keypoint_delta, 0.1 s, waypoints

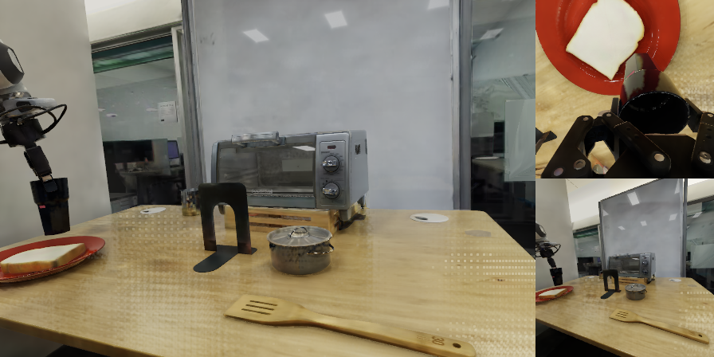R -526 87 752, 20 97 13, -62 3 78, 75. Camera 245, -1 13 99, 100 7 0

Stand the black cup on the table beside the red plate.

R538489457470502536519498472
